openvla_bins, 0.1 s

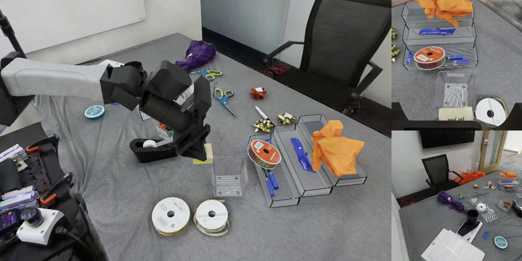R 15 49 637, 77 47 43, 0 67 -74, 48. Camera 624, -6 -74 -67

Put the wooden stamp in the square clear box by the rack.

133 128 128 128 130 124 129
